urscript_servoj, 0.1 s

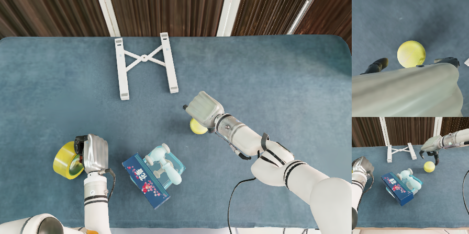R joints 71 -89 0 -51 -79 27 -10, 552 -132 80, 1 0 -100, 77 63 0, 85, tips 3 86 132, -1 155 139, -16 90 98, -25 93 73, -49 92 72. L joints -77 -116 15 -69 -5 95 87, 468 244 65, 36 72 -59, 93 -27 24, 15, tips -25 93 112, -15 112 150, 4 76 101, 21 83 94, 39 86 86. Camera 224 -33 866, 40 -2 -92, -3 -100 1
servoj([1.2438, -1.5486, -0.0058, -0.8950, -1.3804, 0.4696, -0.1719]) # right
rq_move(28) # right
set_thumb([0.003, 0.086, 0.132]) # right
set_index([-0.001, 0.155, 0.139]) # right
set_middle([-0.016, 0.090, 0.098]) # right
set_ring([-0.025, 0.093, 0.073]) # right
set_little([-0.049, 0.092, 0.072]) # right
servoj([-1.3384, -2.0279, 0.2534, -1.2129, -0.0929, 1.6538, 1.5209]) # left
rq_move(216) # left
set_thumb([-0.025, 0.093, 0.112]) # left
set_index([-0.015, 0.112, 0.150]) # left
set_middle([0.004, 0.076, 0.101]) # left
set_ring([0.021, 0.083, 0.094]) # left
set_little([0.039, 0.086, 0.086]) # left

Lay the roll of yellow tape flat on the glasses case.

rq_move(10) # right
set_thumb([0.003, 0.087, 0.132]) # right
set_index([-0.001, 0.154, 0.139]) # right
servoj([-1.3673, -1.9783, 0.2359, -1.3044, -0.1023, 1.6970, 1.5281]) # left
rq_move(255) # left
set_index([-0.015, 0.111, 0.150]) # left
